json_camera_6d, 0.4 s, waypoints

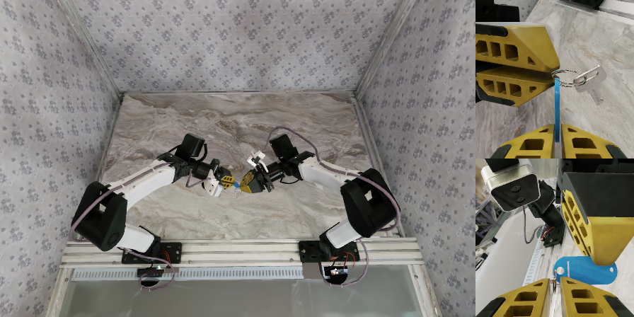R 19 93 855, -90 44 2, -18 -41 90, 5. L -20 78 882, 87 35 34, -44 86 25, 2. Camera 947, -1 -51 -86
{"right": {"position": [0.019, 0.093, 0.855], "rotation": [-0.406, -0.798, -0.445, -0.182, -0.407, 0.895], "gripper": 0.005}, "left": {"position": [-0.020, 0.078, 0.882], "rotation": [0.202, 0.365, -0.909, -0.442, 0.862, 0.248], "gripper": 0.002}}

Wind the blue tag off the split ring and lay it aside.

{"right": {"position": [0.024, 0.116, 0.854], "rotation": [-0.414, -0.671, -0.615, -0.280, -0.549, 0.787], "gripper": 0.000}, "left": {"position": [-0.021, 0.093, 0.869], "rotation": [0.288, 0.566, -0.772, -0.685, 0.686, 0.247], "gripper": 0.000}}
